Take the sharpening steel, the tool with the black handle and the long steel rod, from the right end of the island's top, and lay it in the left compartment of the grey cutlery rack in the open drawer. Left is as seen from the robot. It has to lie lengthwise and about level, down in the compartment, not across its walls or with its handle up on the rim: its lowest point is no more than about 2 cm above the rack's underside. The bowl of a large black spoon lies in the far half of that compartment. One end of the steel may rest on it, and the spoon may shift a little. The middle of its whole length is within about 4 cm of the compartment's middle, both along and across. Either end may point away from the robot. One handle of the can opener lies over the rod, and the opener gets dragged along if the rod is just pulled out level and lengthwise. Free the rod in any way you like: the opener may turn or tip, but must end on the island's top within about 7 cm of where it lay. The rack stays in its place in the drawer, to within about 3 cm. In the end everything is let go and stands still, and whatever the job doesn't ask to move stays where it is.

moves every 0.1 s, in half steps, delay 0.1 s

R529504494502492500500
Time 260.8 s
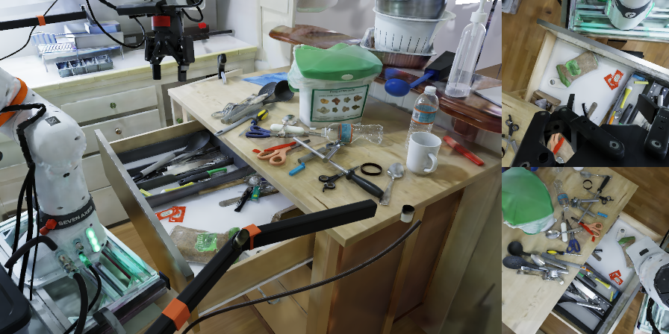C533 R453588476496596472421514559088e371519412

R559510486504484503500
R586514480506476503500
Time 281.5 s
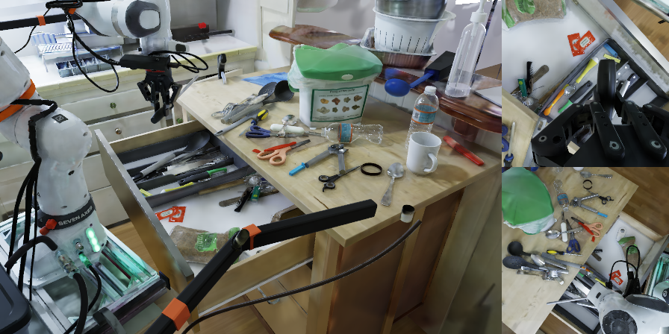C533 R436625514497599489404500529025e383514425

R444500510502514502490
R448498509500512500490
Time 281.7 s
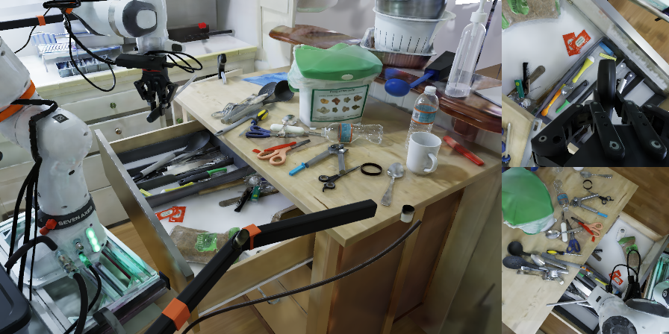C533 R433625516497599490405500532025e383515425

R452498507500510500490
R459498506500508500490
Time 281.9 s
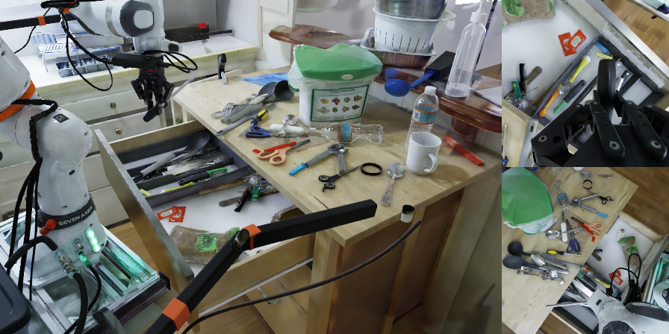C533 R431625517497599490406500534025e382515425

R461498505500508500490
R465498503502508502490
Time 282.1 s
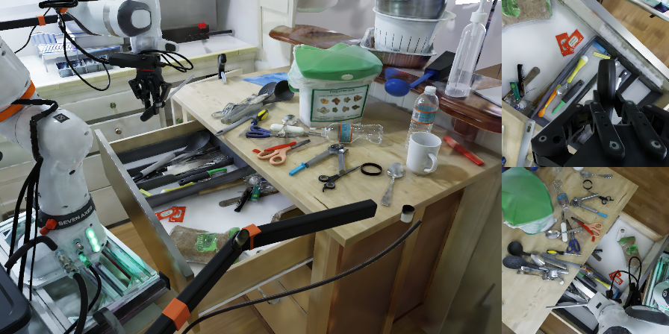C533 R429625518497599490406500535025e382515425

R465498505502508502490
R467498505502508502490
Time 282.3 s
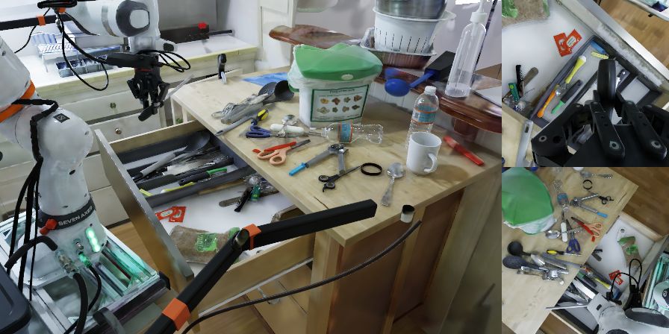C533 R427626518496599490407500536025e382515425

R471498502500506500490
R476498501
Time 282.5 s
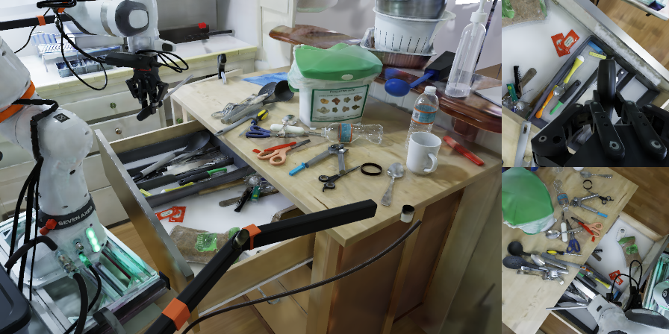C533 R426626519496599490407500537025e382515425

R480498499
R484496498
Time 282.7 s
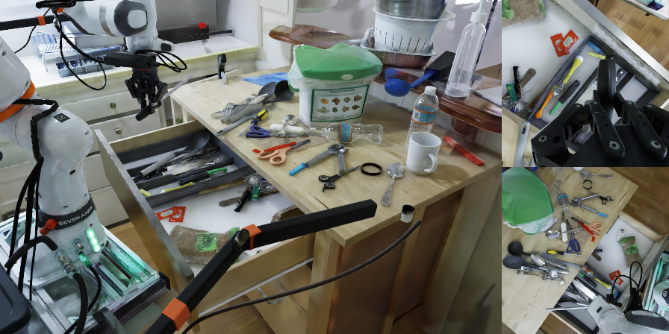C533 R425626519496599490407500537025e382515425

R484496498
R486496496
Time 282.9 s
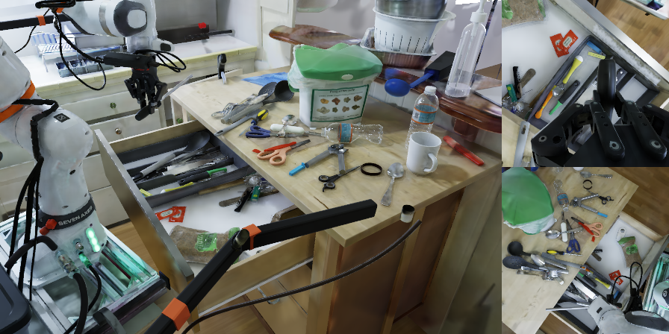C533 R425626519496599490407500538025e382515425

R488496496
R493498495
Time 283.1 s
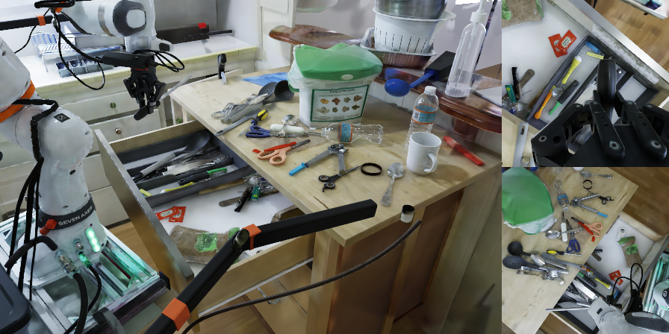C533 R424625519496599490408500538025e381515425

R497500493
R499502494
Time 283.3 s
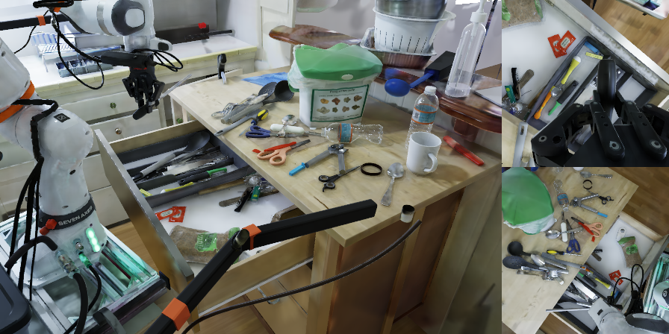C533 R423625519496599490408500539025e381515424

R501502496
R500502498
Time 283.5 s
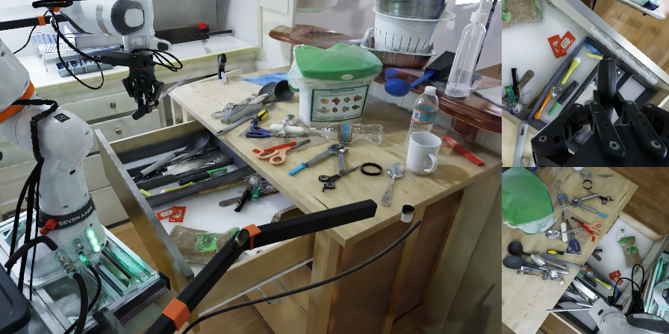C533 R423625519496599490408500539025e381515424

hold
hold
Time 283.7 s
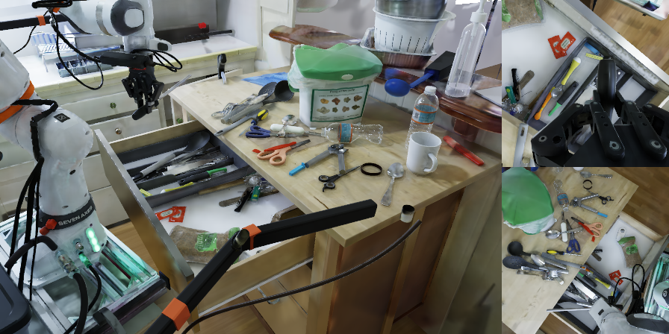C533 R423625519496599490408500539025e381515424

hold
R486526496491500505490
R473552492480498509490
R463570491474498512490
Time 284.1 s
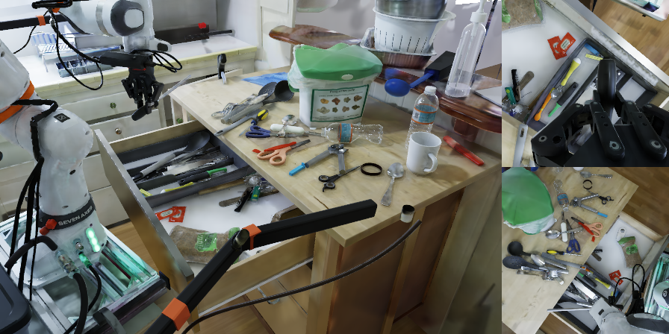C533 R423626518495599489408500539025e381515424

R456584498468498514490
R455592504464498515490
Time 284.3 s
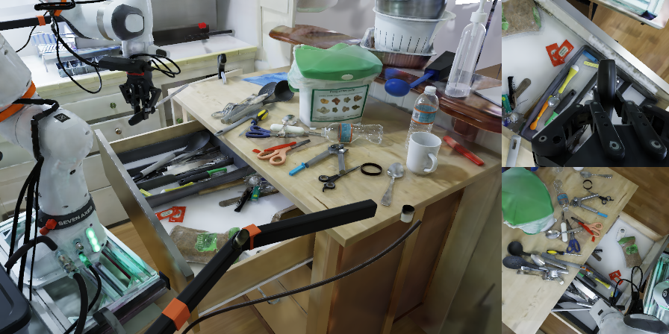C533 R420631516493598483408500538025e383514428

R460582510466498515490
R466580529472506514490
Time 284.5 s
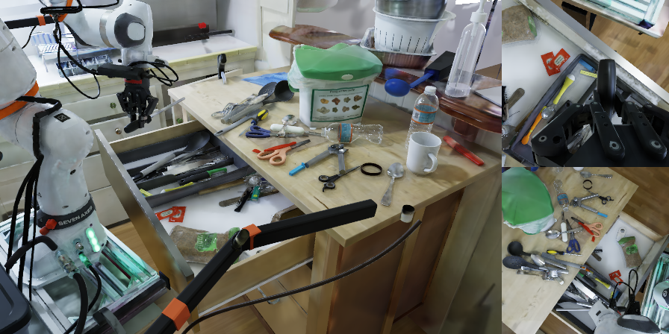C533 R416637515490596475408500538025e386514434

R471580544480516511490
R479566546487516508490
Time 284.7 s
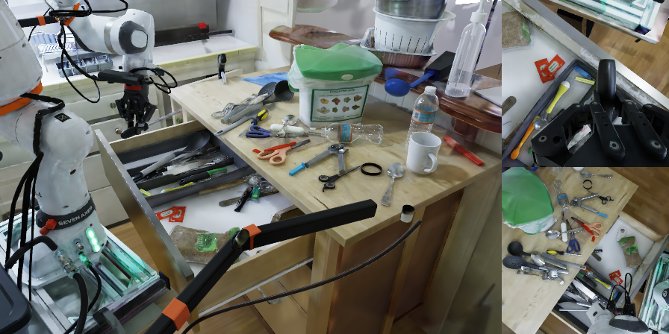C533 R412644516485594468409499540025e391514442

R481564564495524507490
R481564578503530507490
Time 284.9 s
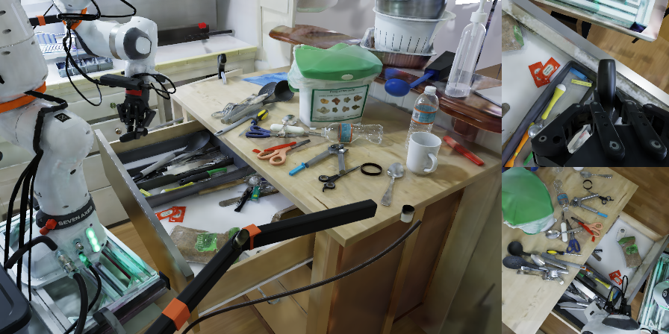C533 R411647517483593467410499544025e394515447

R483560580505530505490
R482562584508532503490
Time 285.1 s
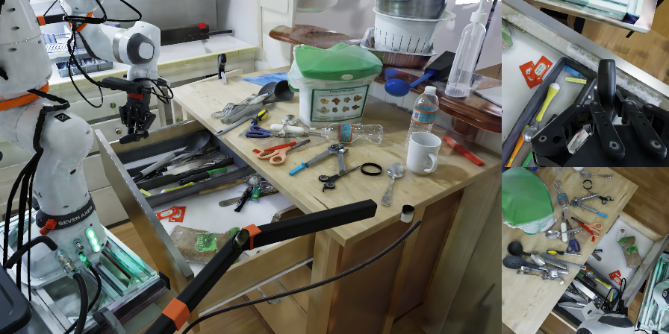C533 R409651522479593469414497550025e397516451

R481566588508534503490
R482562582508532503490
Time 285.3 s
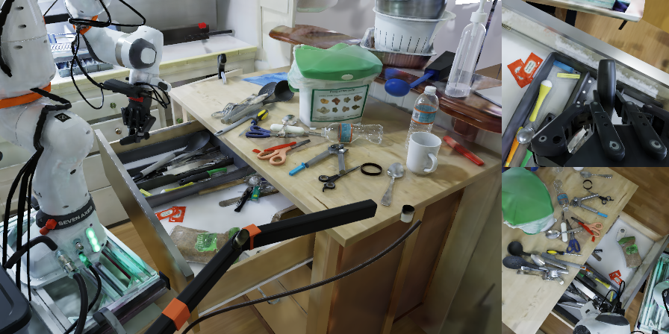C533 R408654527476593473418496557025e399517455

R480566584510534503490
R480568586510534501490
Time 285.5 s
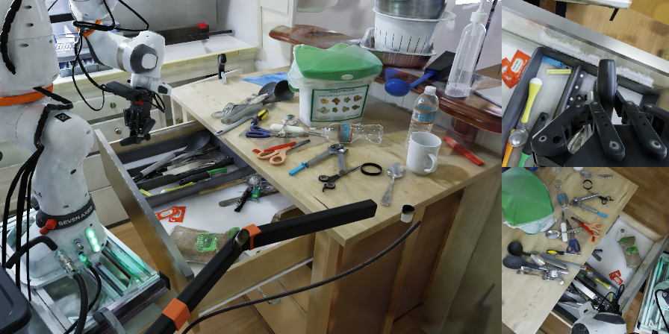C533 R407658532474594477423494563025e401519459

R481562576510530499490
R479564578510530497490
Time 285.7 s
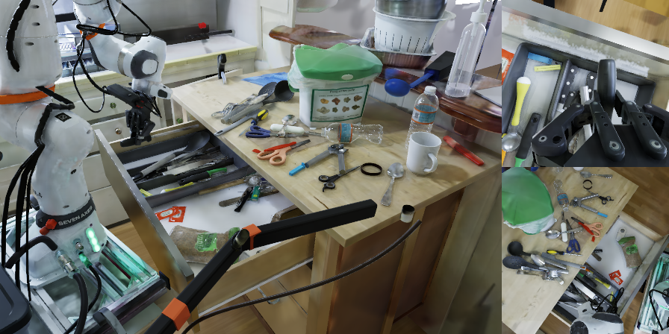C533 R405662537472594482428492569025e403520463

R477568579513530496490
R480560572512526498490
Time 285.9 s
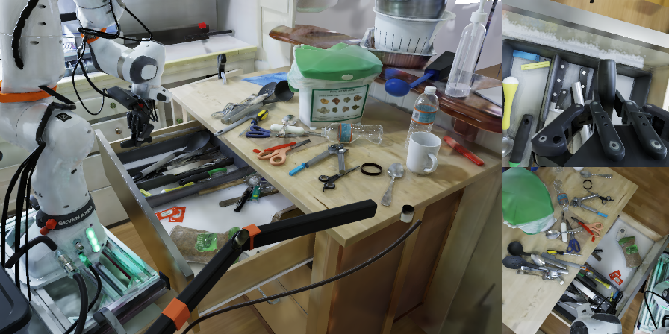C533 R404666542472595487433490574025e405522466

R478568570513526496490
R478576570515530496490
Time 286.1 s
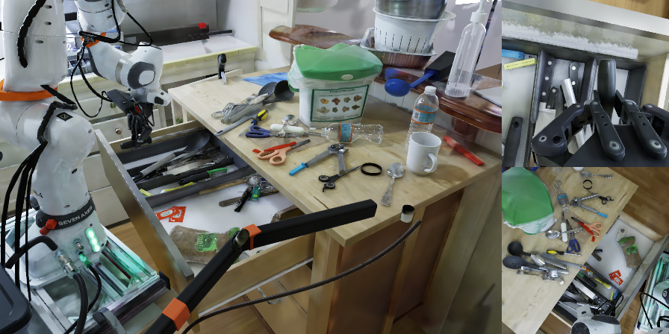C533 R402670546473596492438489578025e406524470

R481568560513526496490
R485572546511518493490
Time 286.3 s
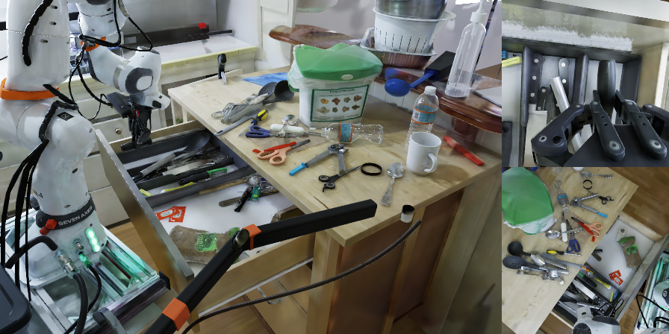C533 R400674551474596498444486581025e406526473

R491574537510510489490
R496574528510506487490
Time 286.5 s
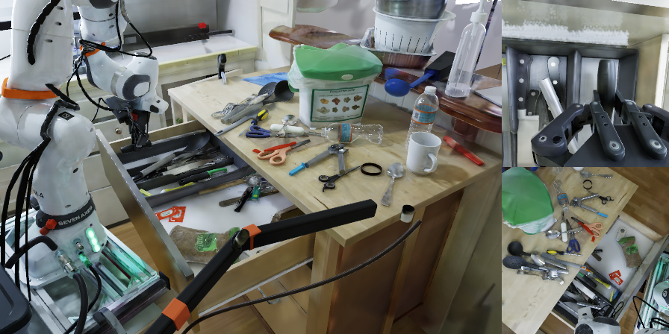C533 R399678553475597502447485583025e407528476

R501572518508502487490
R507568509506500489490
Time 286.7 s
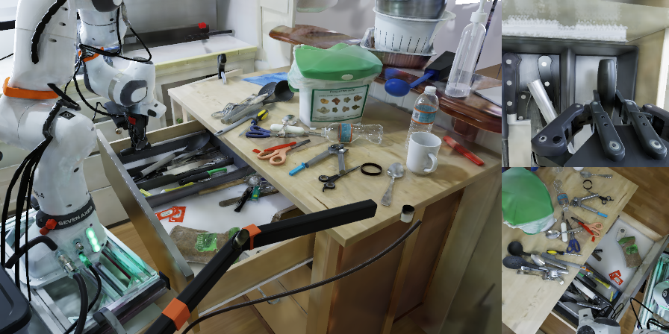C533 R397683556478597506448484584025e407531480

R512552504503500490490
R514544502503498490490
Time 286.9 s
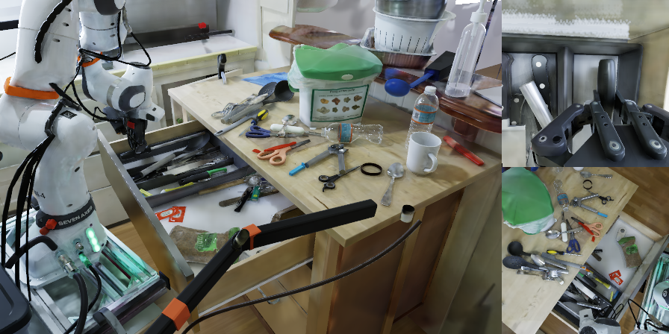C533 R397686556479598507448483584025e407532482

R514538502503498490490
R512536502503498490490
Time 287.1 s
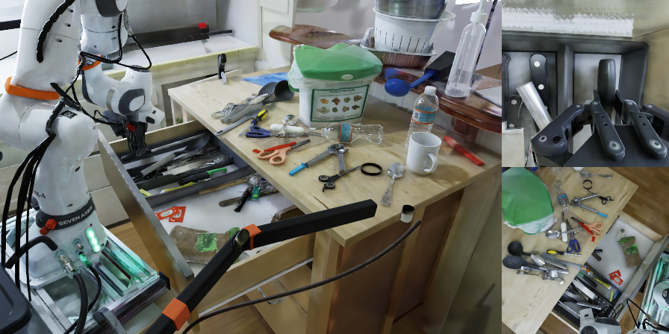C533 R397688556481598507448483584025e407533484

R510536501503498492490
R510538499503498492490
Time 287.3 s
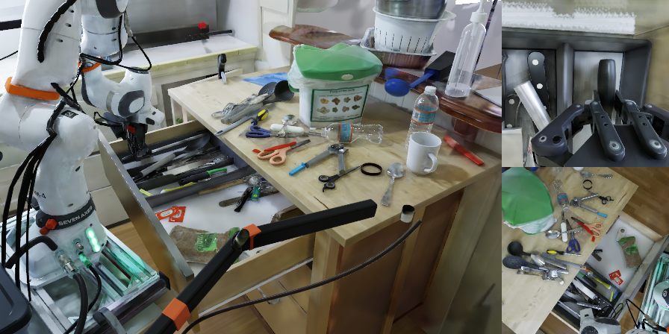C533 R398689557482598508448483584025e407534485

R510538497503498492490
R510536497501498492490
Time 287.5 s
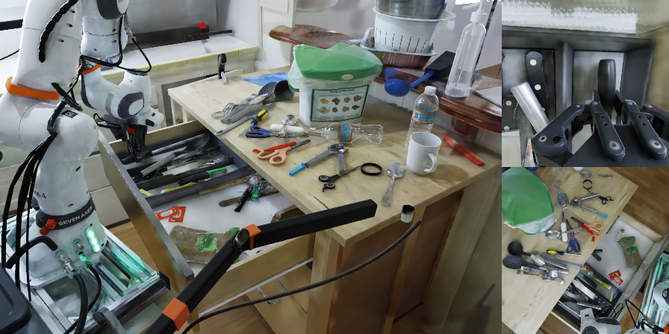C533 R398690557483598509448483583025e407535486

R509530495501498494490
R508522497
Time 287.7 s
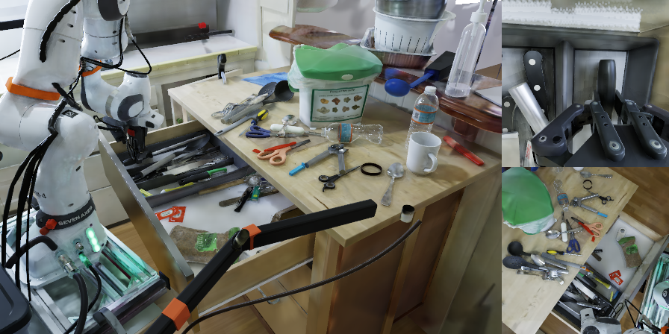C533 R398692557483598510447483583025e407536487

R508518497
R510516497
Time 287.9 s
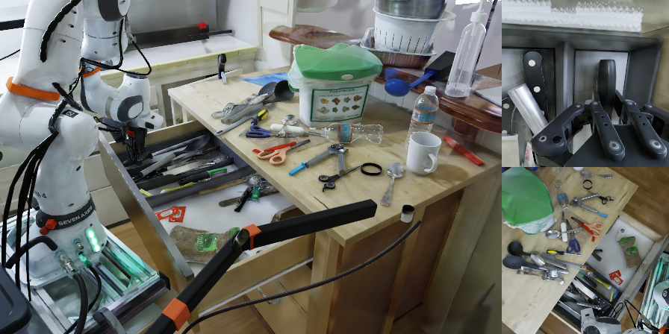C533 R398692557484598510447483583025e407536487

R510516497
R508514497
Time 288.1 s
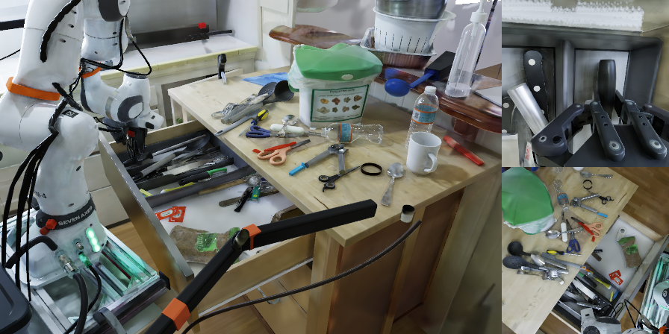C533 R398693557484598510447483583025e407537488

R504512499
R502506500
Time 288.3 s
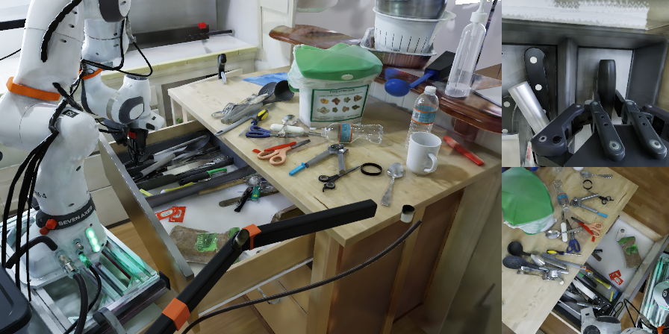C533 R399694556485598510447484583025e407537488

hold
hold
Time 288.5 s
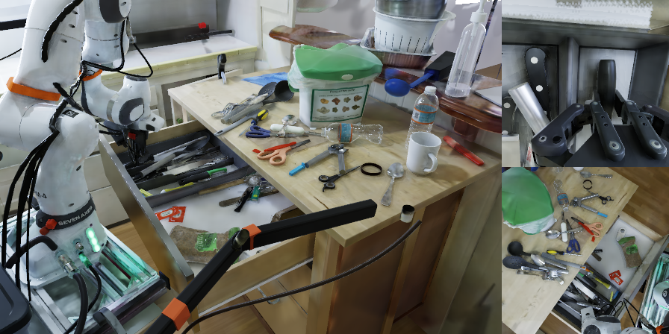C533 R399695556485598510446484583025e407538489

R499498504
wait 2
R500498502500500500514
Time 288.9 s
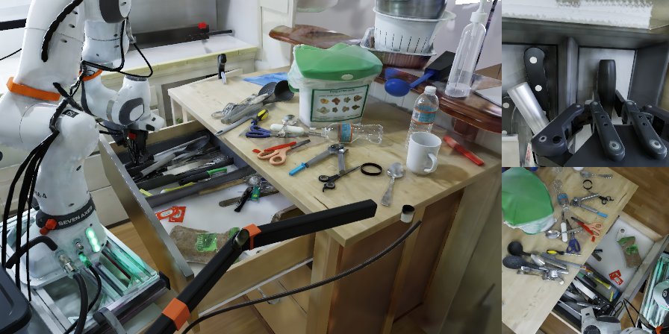C533 R399695556485598510446484583025e407538489

R500498500500500500514
R500500498498500500514
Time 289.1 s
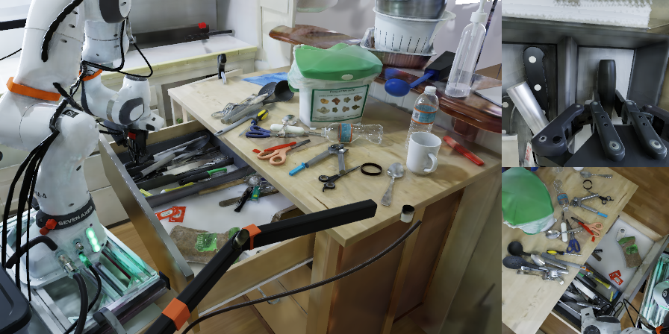C533 R399695557485598510446484583029e407538489

R500500498498500500507
R499500496
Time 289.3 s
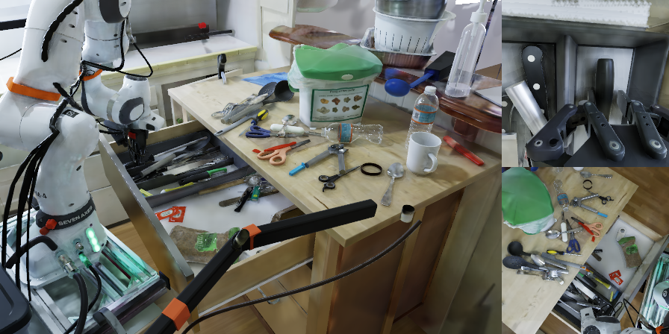C533 R399694557486598510447484583039e406538489

R499500496
R499500494
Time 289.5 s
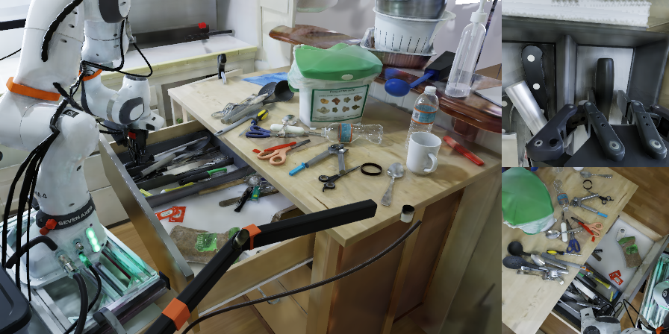C533 R399694557486598510447484583039e406538489

R501500494
R501500494
R499500496
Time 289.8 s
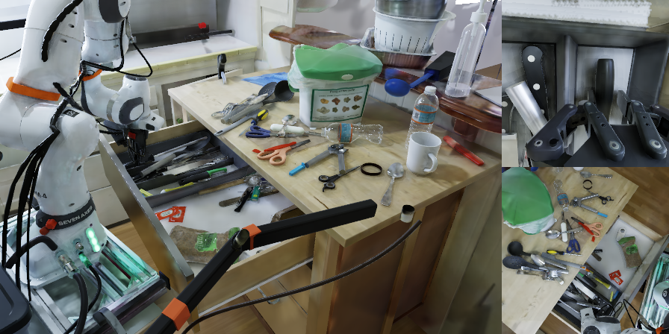C533 R399695557486599510447484583039e406538489

hold
R503468496
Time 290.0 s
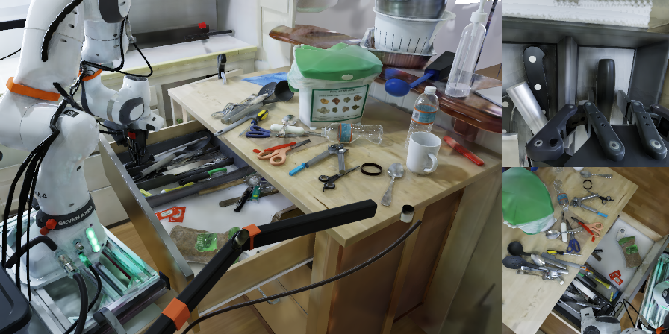C533 R399695556486599509446484583039e406538489

R509438493
R513410492
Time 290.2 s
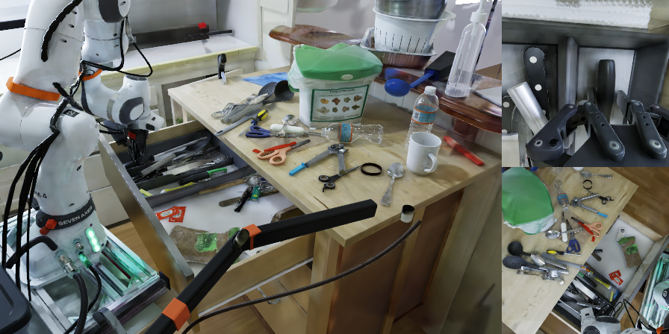C533 R399693557485599509446485583039e406536487

R518390486
R525376483501502496500
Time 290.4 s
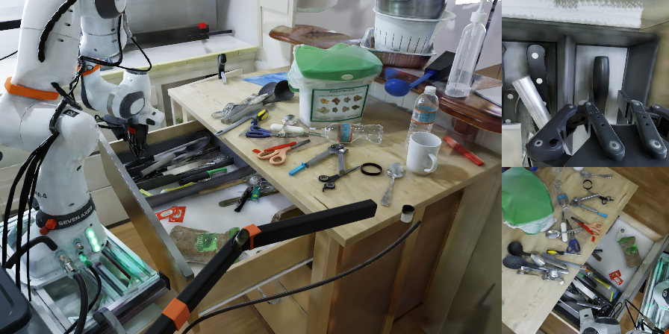C533 R400688557485599509446485583039e405534485

R533368480499504494500
R541362482497504490500
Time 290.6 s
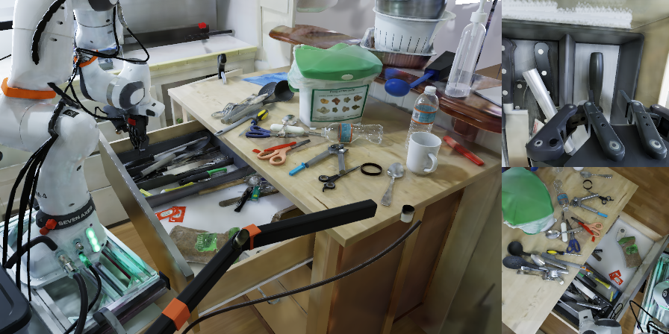C533 R402678558486599509446485583039e403528477

R545358484496506487500
R544356488496506485540
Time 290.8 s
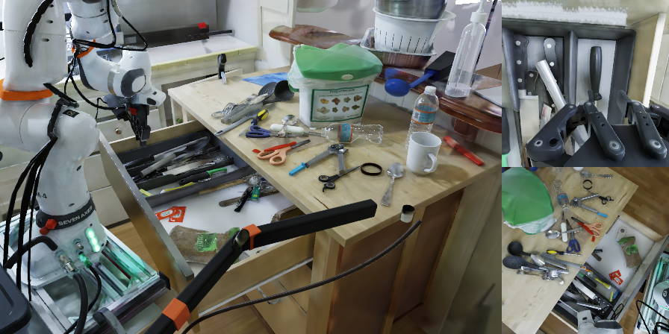C533 R406667557489599507447488584039e401523470

R542356492496506485540
R527398496497502490540
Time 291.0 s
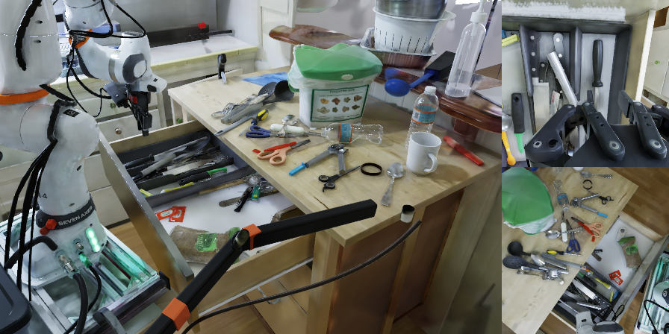C533 R408660557492600506448491585047e399520464

R512440498501502494536
R502480498500500498527
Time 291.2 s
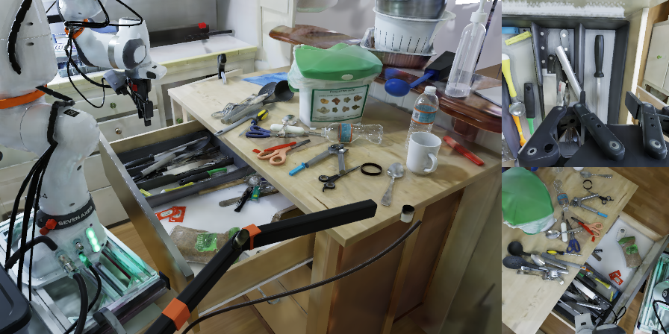C533 R411649556496600506449493585070e397518458

R498502500500500500518
R496510499500498500509
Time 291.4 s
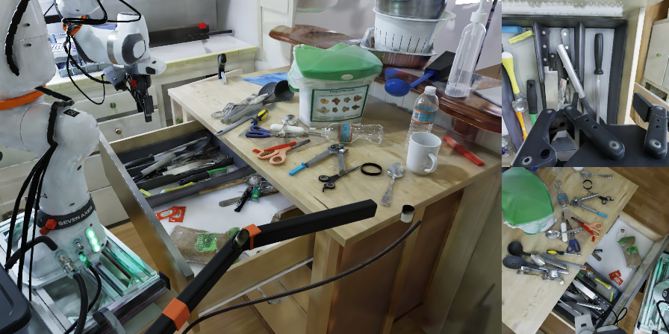C533 R411648556496600506449493586083e397517456

R498508502
R498508502
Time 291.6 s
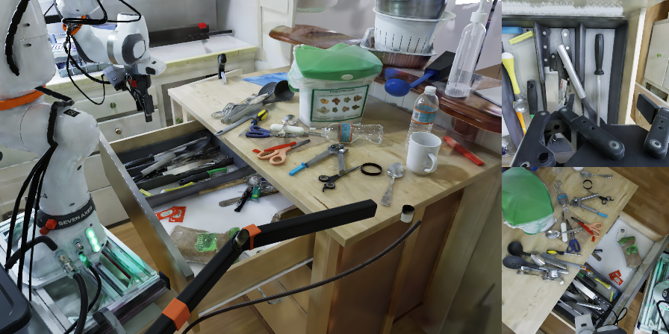C533 R411649556496600506449493586088e397517456

R497506504
R499504504
